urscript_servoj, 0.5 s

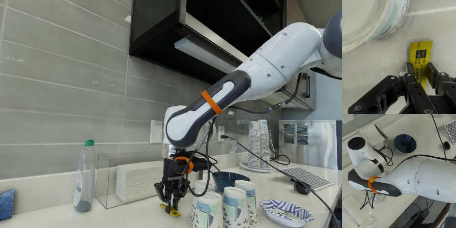R joints 12 33 -1 -97 0 131 20, 665 126 13, 0 0 -100, 13 99 0, 25. Camera 232 524 283, 76 -65 8, -65 -76 6
servoj([0.2087, 0.5715, -0.0238, -1.6952, -0.0061, 2.2832, 0.3412])
rq_move(182)

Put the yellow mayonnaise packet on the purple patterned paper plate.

servoj([0.1999, 0.5271, -0.0187, -1.6841, -0.0008, 2.2241, 0.3280])
rq_move(254)
